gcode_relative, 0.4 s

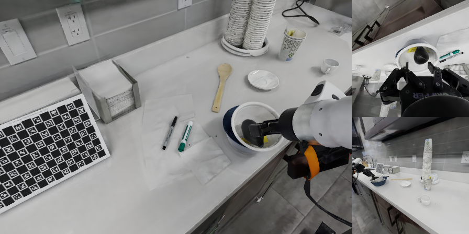R 429 159 110, 59 -24 -77, 38 93 0, 67. Camera 262 607 590, 52 -43 -74, -62 -79 2

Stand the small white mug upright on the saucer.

G91 G1 X-7.4 Y-46.8 Z51.6 A2.6 B2.9 C-4.2 S68.0
